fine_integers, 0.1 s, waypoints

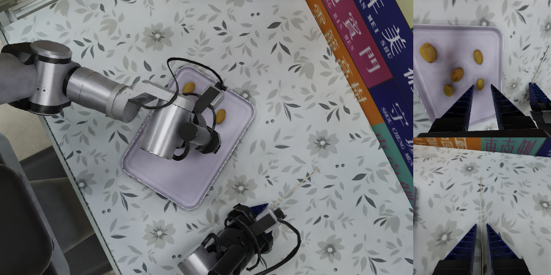R 443 -240 11, 70 16 -69, 22 -98 0, 24. L 383 -16 53, 24 -14 -96, 47 -85 24, 42. Camera 352 -67 1307, 3 4 -100, 89 -45 1
44299,-23962,1084,-27987,-3062,-11871,2449,38323,-1632,5256,28251,7645,2940,4172

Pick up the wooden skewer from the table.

44254,-24010,1036,-28082,-3022,-11664,807,38283,-1739,4203,28251,7696,2846,3648
